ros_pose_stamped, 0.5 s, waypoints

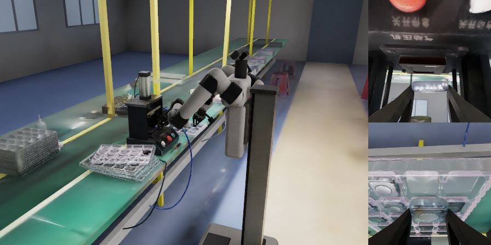R 375 -444 56, 40 -2 -92, 6 100 0, 38. L 483 -98 157, 66 2 -75, -6 100 -3, 38. Camera -353 1619 867, 35 -87 -34, -93 -37 0
right_pose: {position: {x: 0.3754, y: -0.4437, z: 0.0564}, orientation: {x: 0.030, y: 0.978, z: -0.005, w: 0.206}}
right_gripper: {position: 0.0384}
left_pose: {position: {x: 0.4827, y: -0.0980, z: 0.1575}, orientation: {x: -0.031, y: 0.934, z: -0.002, w: 0.355}}
left_gripper: {position: 0.0380}

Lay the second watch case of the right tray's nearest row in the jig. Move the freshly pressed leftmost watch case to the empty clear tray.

right_pose: {position: {x: 0.3751, y: -0.4465, z: 0.0630}, orientation: {x: 0.029, y: 0.977, z: -0.007, w: 0.212}}
right_gripper: {position: 0.0321}
left_pose: {position: {x: 0.4371, y: -0.0049, z: 0.1659}, orientation: {x: -0.081, y: 0.949, z: 0.012, w: 0.305}}
left_gripper: {position: 0.0318}
